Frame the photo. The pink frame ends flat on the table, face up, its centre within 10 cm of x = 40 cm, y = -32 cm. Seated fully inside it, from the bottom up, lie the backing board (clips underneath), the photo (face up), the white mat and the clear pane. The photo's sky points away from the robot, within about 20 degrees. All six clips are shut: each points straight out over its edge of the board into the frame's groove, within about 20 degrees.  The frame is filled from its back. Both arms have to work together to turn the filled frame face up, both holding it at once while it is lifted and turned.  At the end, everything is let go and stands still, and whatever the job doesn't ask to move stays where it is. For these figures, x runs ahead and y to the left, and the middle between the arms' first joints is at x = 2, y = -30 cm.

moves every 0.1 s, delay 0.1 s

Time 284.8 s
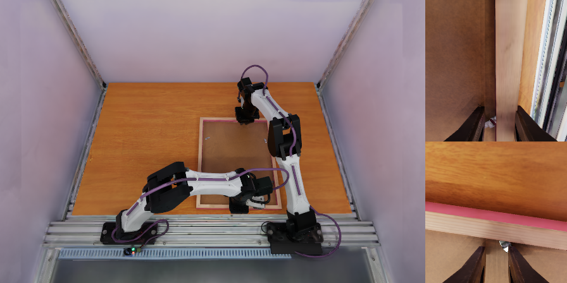C560 R538739414494599509599505511018 L525740315501600501500501400024

R511504504502498497500 L498502498
R511504504502498497500 L499502498
R511504504502498497500 L498502498
R511504504502498497500 L499502498
R511504504502498497500 L499502498
R511504504502498497500 L499502498
R511504504502498497500 L499502498
R511504504502499497500 L499502498
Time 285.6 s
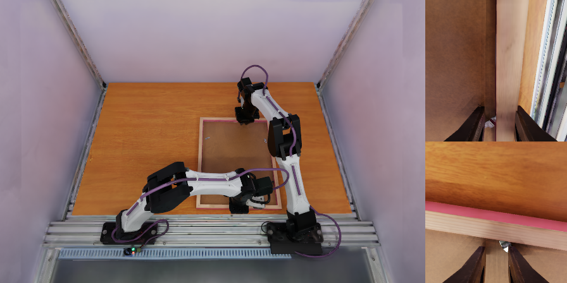C560 R538739414494599509599505512018 L525740315501600501500501400024

R511504504502499497500 L499502498
R511504504502499497500 L499502498
R511504504502499497500 L499502498
R511503504502499497500 L499502498
R506504502502499497500 L499502498500500501508
R501504501502499497500 L499502498500500501508
R501487501502499497500 L499494498499501501507
R501470501502499497500 L498486501
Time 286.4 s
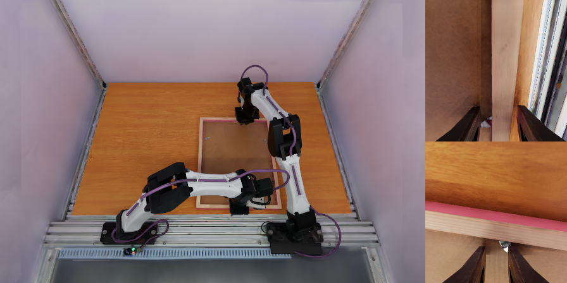C560 R538739414494599509599505512018 L525740314501600501502501400031

R504472502502497496500 L498474501
R506474504502496496500 L499462501
R508478505503496495500 L499464504500489500500
R509480508504495495500 L500469507501475499500
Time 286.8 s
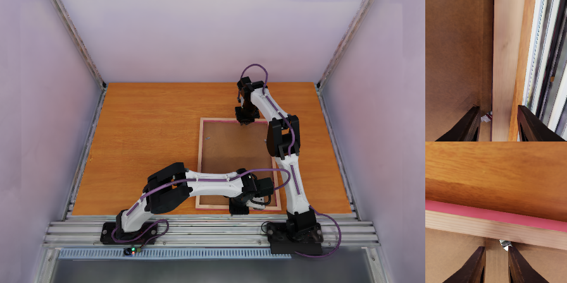C560 R538738413495600505599504512018 L524737313498600499503499400032

R508480508505495496500 L500476512503464498500
R507478509506496497500 L502478515505457496500
R507478509506497497500 L505478518506454495500
R507478509506497497500 L505478519506453495500
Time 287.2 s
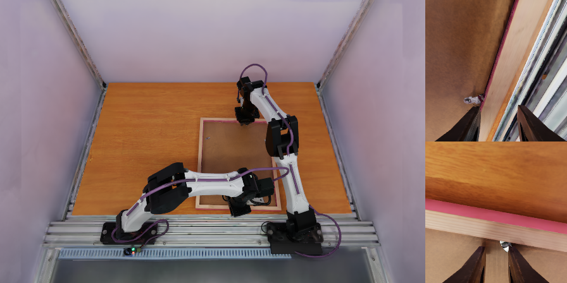C560 R538738413496600504599504514018 L522736311495600496533498406032

R507478509506497497500 L504479521506452495500
R507478509506497497500 L504479521506451495500
R507479509506498497500 L503479522506451495500
R505482508506499498500 L503479523506450495500
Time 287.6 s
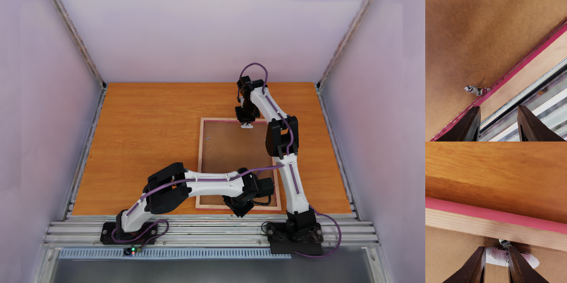C560 R539737413497600504599502516018 L522736311495600496570501428032

R503486506505500499500 L502479525506450495500
R501488504504500500500 L502479525507450495500
R499489503503500501500 L502479525507450495500
R498489502 L503479524507450495500
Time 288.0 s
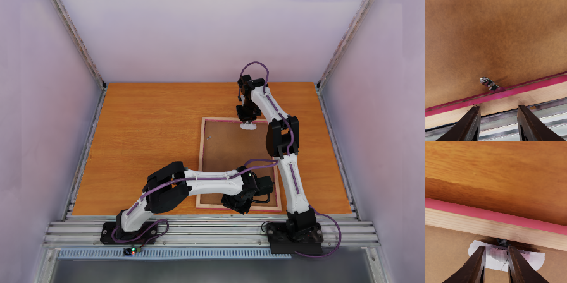C560 R541736414500600506599499516018 L521737312494600496594504467032

R498492502 L503478525508450495500
R497495501 L503478526508449495500
R494500499 L503478525508463494500
R492504498 L504478525507476494500
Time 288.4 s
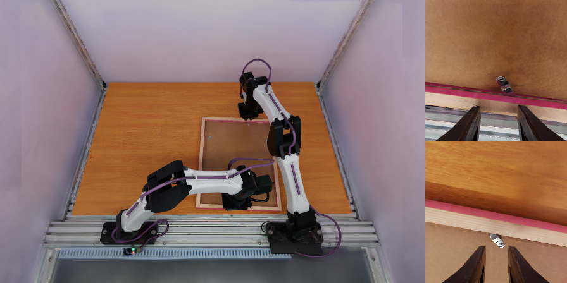C560 R542732415500600509599498516018 L521737313494600495599507511032

R492505497 L504478524507487494500
R492504498 L504478524507493494500
R493504498 L504478523507496494500
R494502499 L504478522507498493500
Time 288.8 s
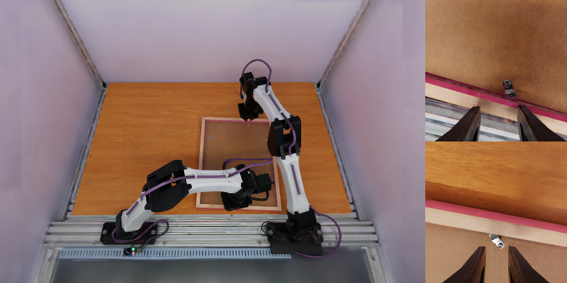C560 R543733415500600509599498516018 L520737314494600494596508525032

R496502499 L504479520507499494500
R497502499 L505480515507500494500
R497502499 L505486508505501496500
R498501499 L504494503503502498500
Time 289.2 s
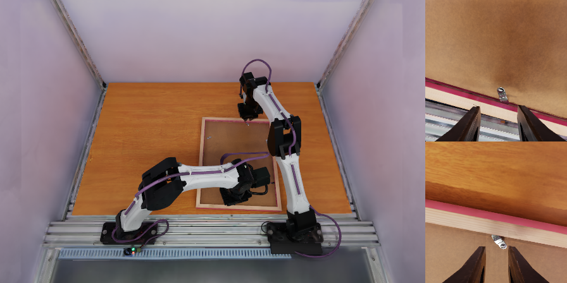C560 R542733415499600509599500516018 L521732318498600499596502529032

R499501499 L503501501
L503502499
L503502499
L502502499
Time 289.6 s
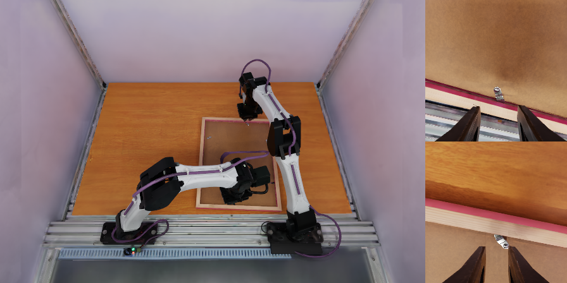C560 R541733415499600509599500516018 L521731319499600501596500529032

L502502499
L502502499
L501502499
L501502500
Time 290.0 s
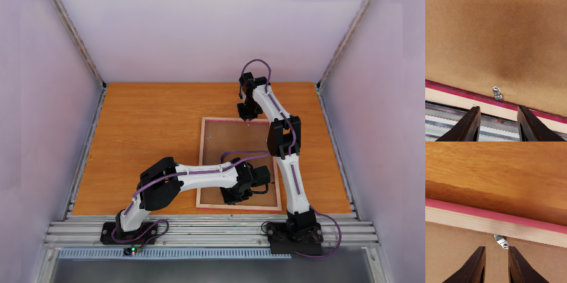C560 R541733415499600509599500516018 L521731320500600501596500528032

L499503499
L499503499
L499503499
L499503499
R502502498500494499500 L498511498499500501485
R504503497499490499500 L497516497499500501485
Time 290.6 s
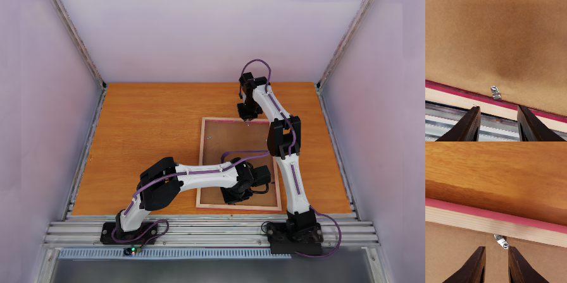C560 R541733415499600509599500516018 L522730320500600502596499528030

R504503496499487500500 L496520496499500501490
R503500498500488500500 L494520496
R503499498501488501500 L494520496
R504496500502488501500 L496518496
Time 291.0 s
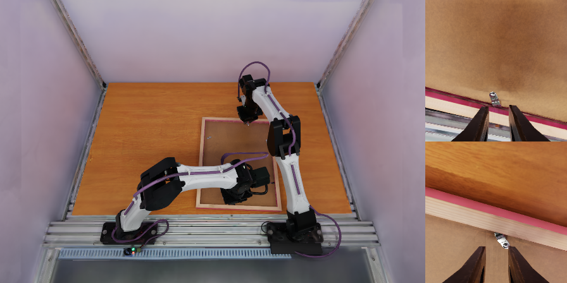C560 R542735413499600505597499526018 L522733320501600502596499528018

R504496500502488501500 L495518496
R504491503504490502500 L495516496
R504491505504493502500 L494516496
R504493505504495502500 L494517496
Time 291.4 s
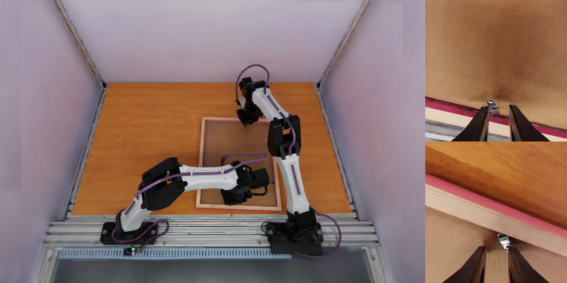C560 R542738411499600503594500535018 L522736320501600502596498528018

R504493506504497502500 L494516495
R505493505503499501500 L494513496
R505491505503499501500 L494510496
R504490506503500501500 L493508495
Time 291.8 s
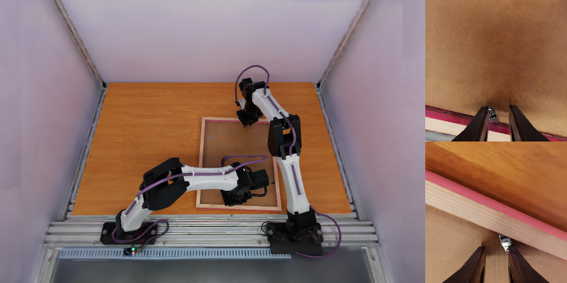C560 R542739411499600503593500538018 L522738320501600502596498528018

R505490506503500501500 L493508495
R505490506503500501500 L493508495
R504490506503500501500 L494506496
R503490505503500501500 L495505496
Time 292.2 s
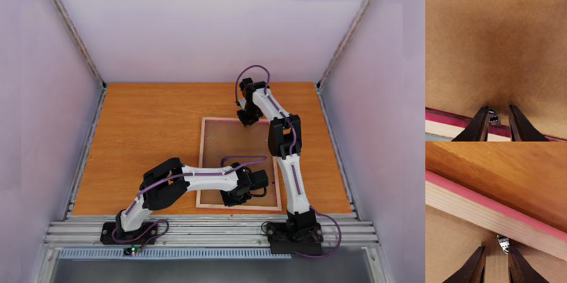C560 R542739411499600503592500538018 L522739320501600502596498528018

R501491504503500501500 L495505496
R498493503 L495505497
R498497502 L495504497
R498503499 L495504497
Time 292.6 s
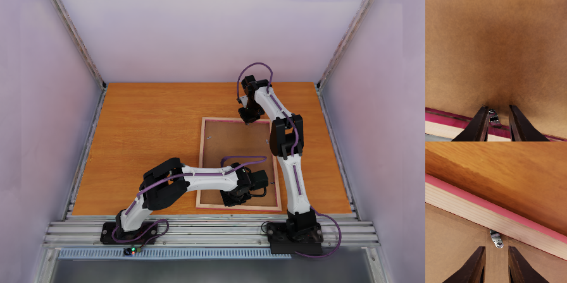C560 R543735413498600507593500538018 L522739320501600502596498528018

R499505499 L495504497
R499505498 L495504497
R499505498 L495504497
R499505498 L495504497
R499505498 L495504497
R499505498 L495504497
R499504498 L495504497
R500504498 L495504497
R499504498 L495496497
R500504498 L495489497
R499504498 L495489497
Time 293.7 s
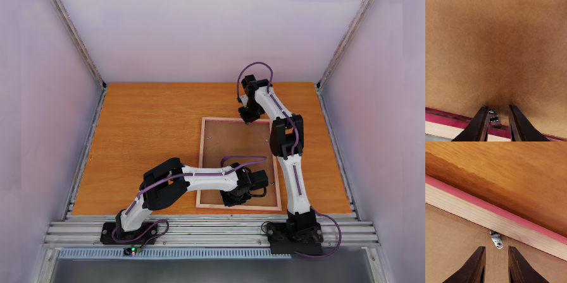C560 R543735413497600507593500538018 L522739320501600502596498528018

R500505498 L493487496
R500506498 L490485495
R501508498 L491486495
R500509499 L491488495
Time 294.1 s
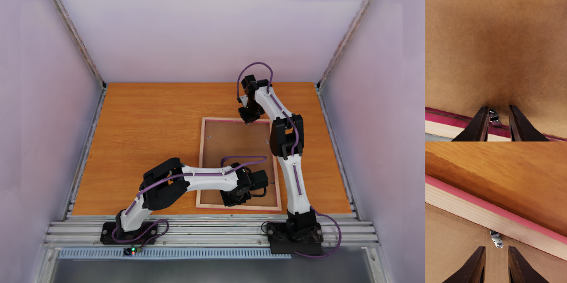C560 R543735413497600507593500538018 L522739320501600502596499528018

R500510500 L493491496
R499510501499500500500 L497492497
R500511500 L497495497
R500512500 L497498497
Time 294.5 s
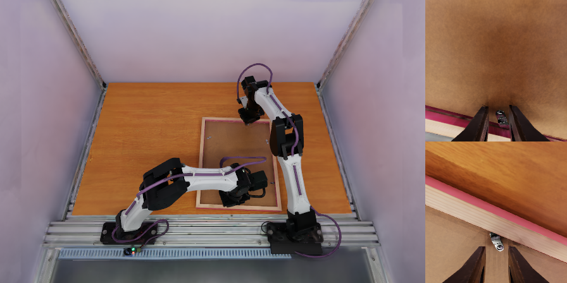C560 R543737413498600507593500538018 L520740319499600501596501528018

R500513500 L497500497
R500515499 L497503497
R500514498 L497503497
R500513498 L497502497
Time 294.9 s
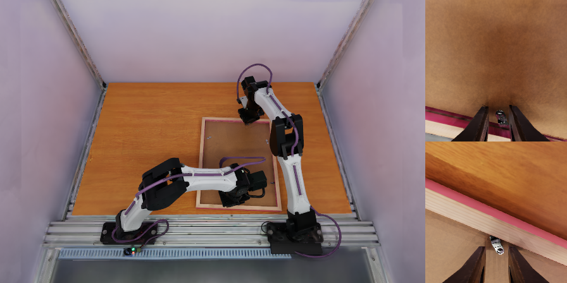C560 R543737413497600507593500538018 L520740319500600502596500528018

R500511499 L497502497
R500510499 L497502497
R500510499 L497502497
R500509498 L497502497
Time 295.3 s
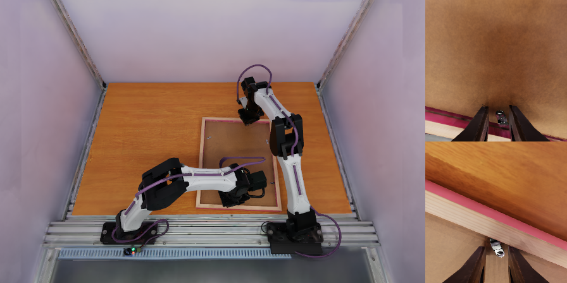C560 R543738413497600507593500538018 L520740319500600502596499528018

R501507499 L497502497
R501507499 L497502497
R501506499 L497502497
R500506499 L497502497
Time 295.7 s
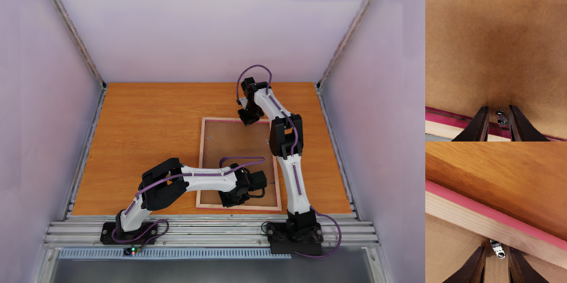C560 R543739413497600506593500538018 L520740319500600502596499528018

R501506499 L497502497
R501504500 L497502497
R501504500 L497502497
R500504500 L497502497
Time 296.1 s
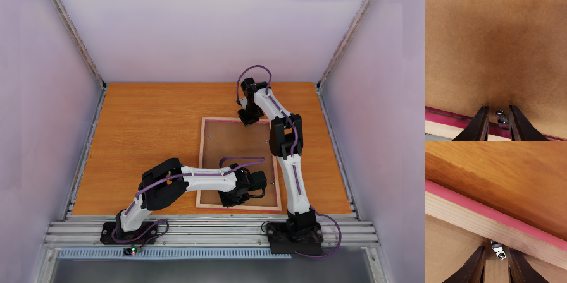C560 R543739413497600506593500538018 L520740319500600502596499528018

R500504500 L497502497
R500504500 L497502497
R500503500 L497502497
R501503500 L497502497
R501503500 L497502497
R500503500 L497502497
R500503500 L497502497
R500506500 L497502497
R501508500 L497502497
R501510500 L497502497
R501512500 L497502497
R501512500 L497502497
R501512500 L497502497
R501512500 L497502497
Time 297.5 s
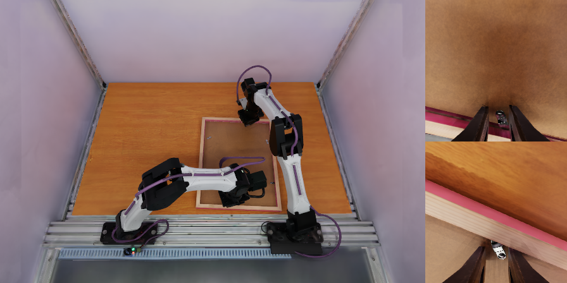C560 R543739413497600506592500538018 L520740319500600502596499528018

R501511500 L497502497
R501511500 L497502497
R501512500 L497502497
R501512500 L497502497
R501511500 L497502497
R501511500 L497502497
R501512500 L497502497
R501512500 L497502497
R501511500 L497502497
R501511500 L497502497
R502510500499500500482 L497502497499499501482
R503509500499500500482 L498502496499499501482
R503509499498500500490 L498503496499500501492
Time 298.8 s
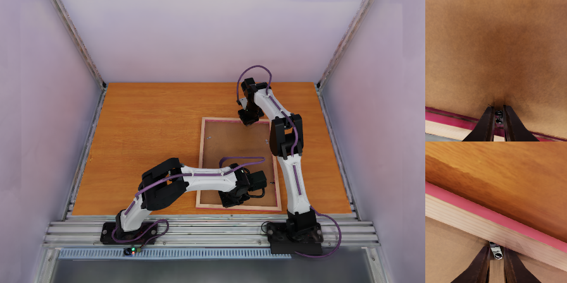C560 R543739413497600507593500538009 L520740319500600502596499528008

R502508498498500500494 L498503496499500501494
R502508498498508500494 L498502496499506501494
R502508498498516500494 L498502496500512501494
R502508498498523500494 L498503496500517501494
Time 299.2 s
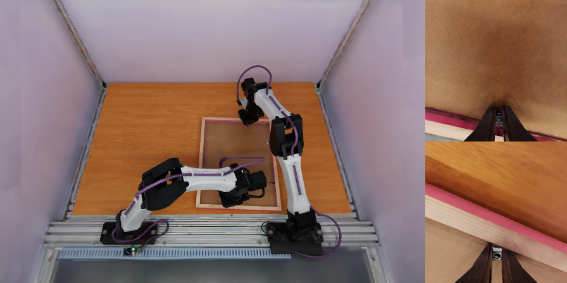C560 R543739413497600507593500537007 L520740319500600502596499526007

R502509498498529500494 L498502496500521501494
R502508498498533500494 L498502496500522501494
R502508498498535500494 L497502496500522501494
R503508498498533499494 L497502496500520501494
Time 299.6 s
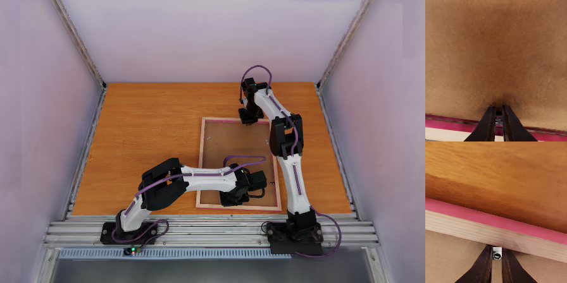C560 R543739413498600507598501518007 L520740319500600502599499511007

R503508499498529499494 L497502496499517501494
R503508498498522499494 L497502496499512501494
R503509498498515499494 L497502496499508501494
R502509498498509499494 L497502496499505501494
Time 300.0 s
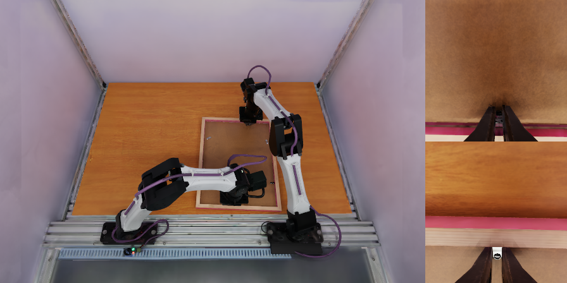C560 R544739413500600507600501495007 L520740319501600502600499498007

R502509498498506499494 L497502496499504501494
R502509498498505499494 L497502496499503501494
R502509498498504499494 L497502496499503501494
R502509498498503499494 L497502496
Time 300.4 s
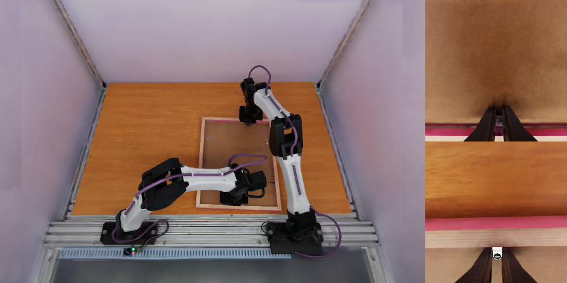C560 R544739413500600507600501491007 L520740319501600502600499496007

R502508498498503499494 L497502496
R502508498498503499494 L497502496
R501509498498503499494 L497502496
R501509498498503499494 L497502496
R501508498498503499494 L497502496
R502509498498503499494 L497502496
R501506499498503499514 L499502498499502501514
R500504500498503499512 L501501501499502501512
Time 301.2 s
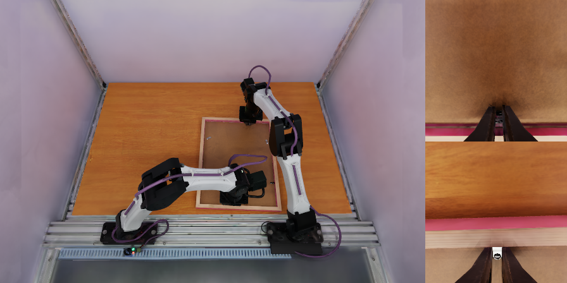C560 R544739413500600507600501491007 L520740319501600502600499495007

R500494500498503499510 L501491501499502501510
R504484499498503498500 L496482500499502503500
R503471499499503498500 L496470500500501503500
R503459499 L500459502
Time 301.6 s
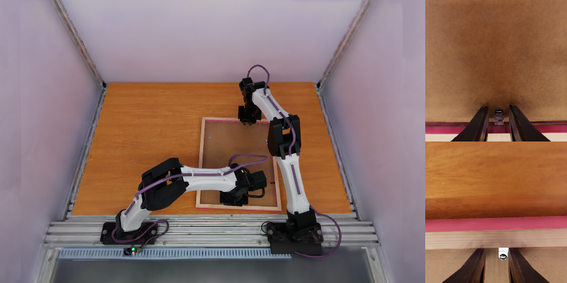C560 R543739414500600506600500491018 L520739318500600500600500494018

R504460499 L504462503
R504462497 L504469503
R505469495 L502476502
R504473496 L503478502
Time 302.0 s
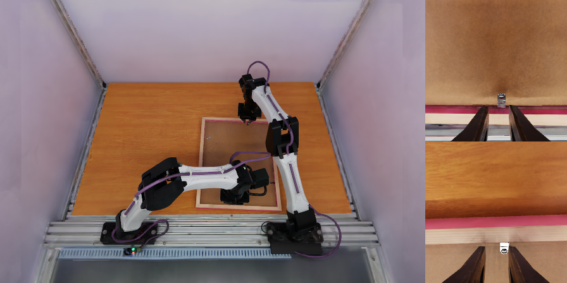C560 R542736414500600505600500491018 L520735318497600500600503494018

R504473499502502500500 L505478503501501497500
R503473500503502500500 L506480503501501496500
R503474501504502500500 L505484503501501496500
R503481501503502500500 L502489502501500497500
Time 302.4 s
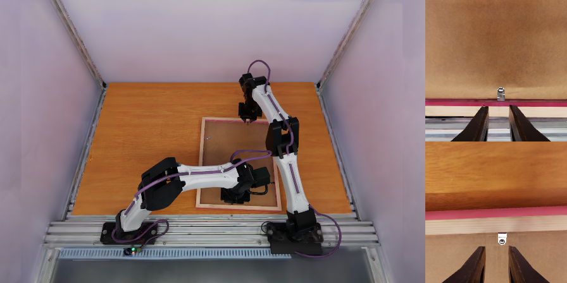C560 R543734413501600503600500490018 L520732319498600500600502494018

R503483501503501500500 L501494501
R502483502503501500500
R501485503504500500500 L501502501
R501489504503500500500 L501502501
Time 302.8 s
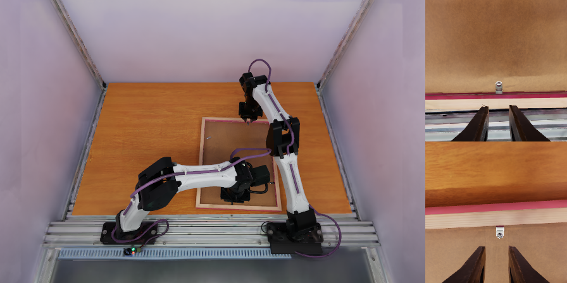C560 R543732413501600504599499489018 L521729319500600500600500493018

R501495503 L501502501
R500502501 L501502501
R500506500 L501502501
R500505500 L501502501
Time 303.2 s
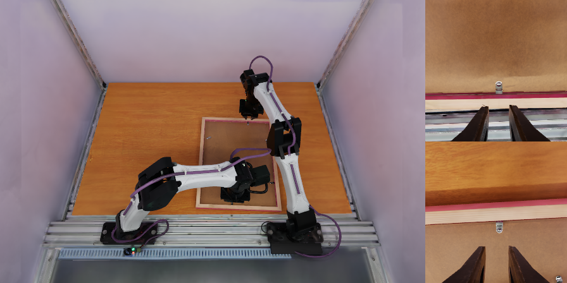C560 R543728413501600506599500489018 L521729319500600500600500493018

R500505500 L501502501
R500505500 L501502501
R500505500 L501502501
R500505500 L501502501
R500505500
R500505500
R500505500
R507506493498499500529 L495502515501502500540
R513507486497499500529 L490502528502504500540
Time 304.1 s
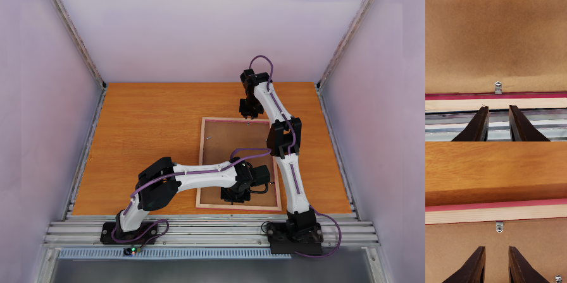C560 R543728414501600507599500489023 L521729319500600500600500493025

R518508481497498500519 L485503539502506500531
R520493484 L481503547503507500507
R519480491506497503500 L480503547503508500500
R516477493507497504500 L480504543503510501500
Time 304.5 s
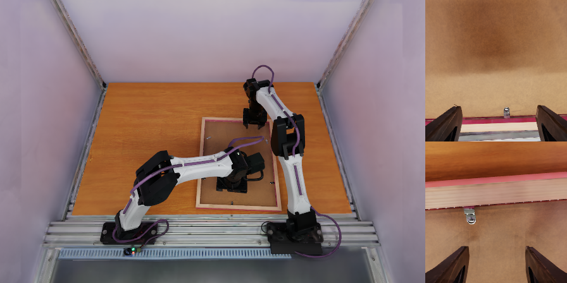C560 R549735405504600496599496489046 L518729330502600502600498491063

R516482491506496503500 L480504541503510501500
R517490486503496503500 L480504541503511501500
R516494484501495503500 L480504541503511501500
R516492485502496503500 L481504543503511501500
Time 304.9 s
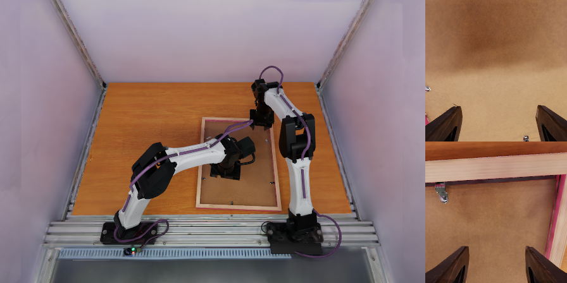C560 R555733401503600498599497490046 L513729343503600504599498485063

R516491484502496503500 L482505544503511500500
R515490483502496504500 L485505544503510500500
R515490483502495504500 L485508545503510501500
R516491483502495504500 L485510545502510501500
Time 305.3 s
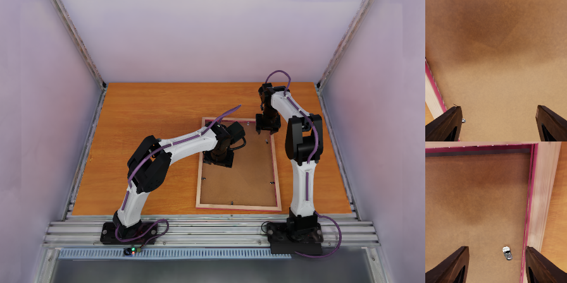C560 R561733396504600496600496491046 L507728357505600507598497479063

R515492482501495504500 L484511543502511502500
R509493487502496504500 L483510543502511501500
R502493493502497504500 L483509543502511501500
R497493497503497503500 L484509542501510501500
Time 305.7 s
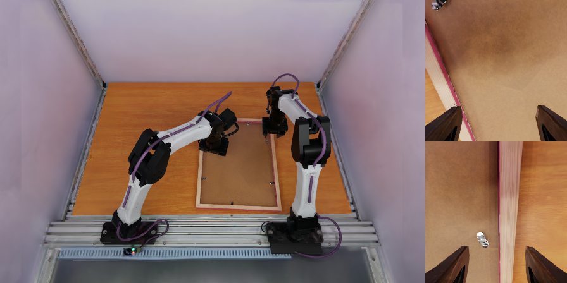C560 R567733391503600495600496493046 L503728371506599509596497473063

R495493498502497503500 L485510543501510501500
R495493497502498503500 L484510541500510501500
R495493496502498504500 L483511536499510502500
R495494497502498503500 L486511522498508502500
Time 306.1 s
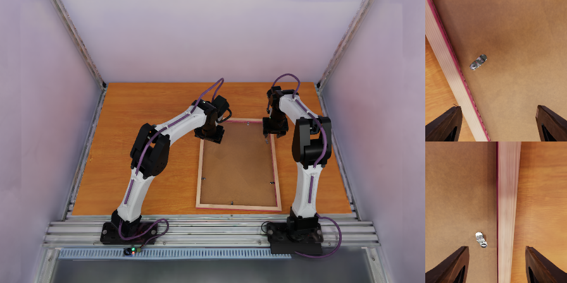C560 R567732391503600496600497494046 L499728386508599514594497467063

R496495498501498502500 L488511516497508502500
R498498500 L490511512497507502500
R499501500 L492511513497507501500
R499502500 L491512512497505501500
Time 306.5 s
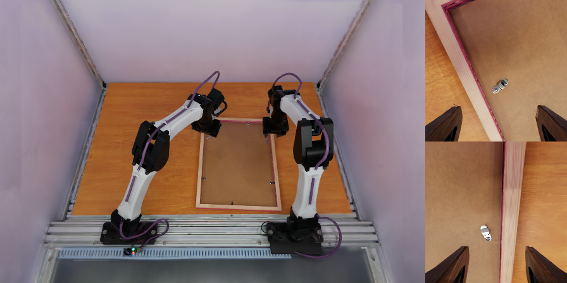C560 R566730391501600498600499496046 L496728394509598516592498461063

L490512509496504501500
L493511506496504501500
L495511505496504501500
L495511504496503501500
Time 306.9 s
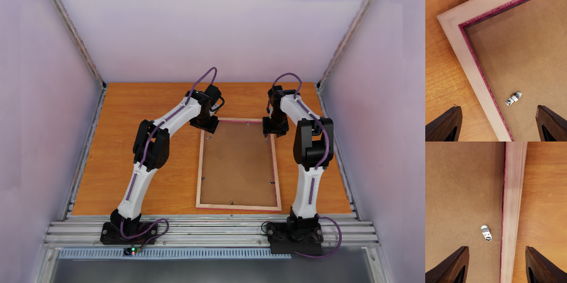C560 R566730391501600498600499496046 L494728399509598517591499459063

L494512504496503501500
L493512503495503501500
L494512501495502501500
L496511499495502501500
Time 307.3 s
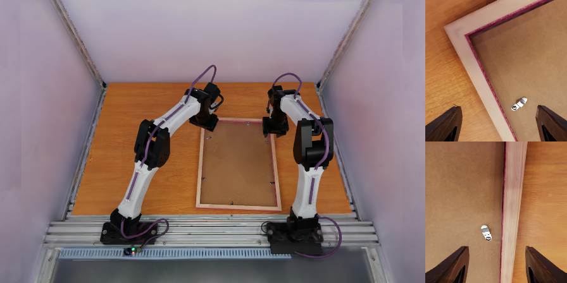C560 R566730391501600498600499496046 L493728401509598517591499457063

L497512496495502501500
L498511495496502500500
L498512495496501500500
L498512495496501500500
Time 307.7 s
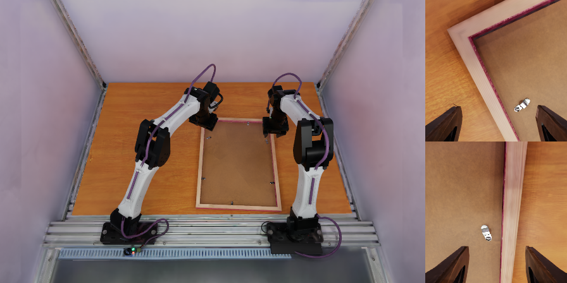C560 R566730391501600498600499496046 L493728402509598516590499457063

L497512495496501501500
L496511495496500501500
L496510496497500501500
L498506497
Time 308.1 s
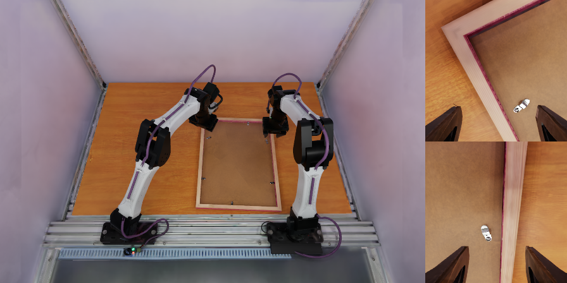C560 R566731391501600498600499496046 L493730401509599514590498456063

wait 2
L501498501
L501498501
L501498501
L501498501
L501498501
L501498501
hold
L501498501
R502507499 L503503501501507501516
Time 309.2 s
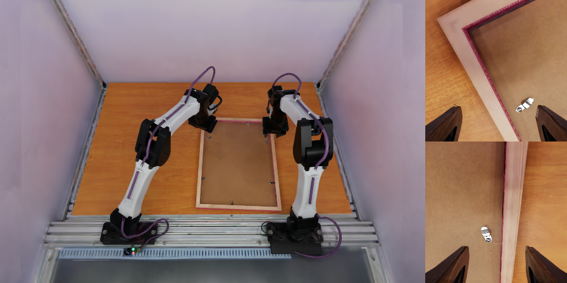C560 R566731391501600498600499496046 L492732400508599512590498456063

R503513499 L504508501501513502516
R503514498 L504508501501513502510
R503518497 L504512501501512502500
R503519495 L504512501501510501500
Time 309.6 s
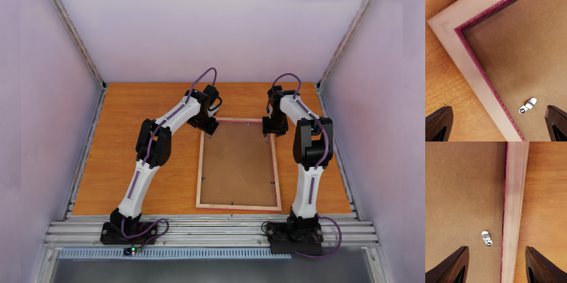C560 R566732392500600499600500496046 L492734400507599511586499449078

R503519495 L504511502501509501500
R503515494 L504510502501506501500
R503514494 L503512500500504501500
R503514494 L503512501
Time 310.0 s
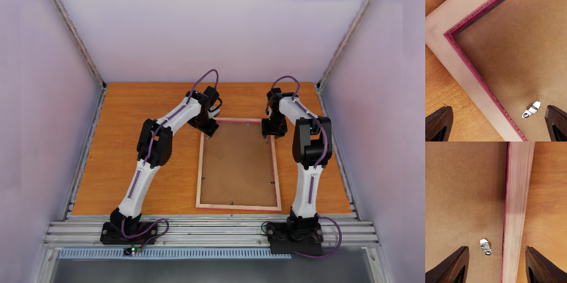C560 R566735392500600499600499496046 L492736400507599510582500443078

R504514494 L503509501
R503515494 L503510501500502500500
R503515494 L502513500
R503513493 L502512499
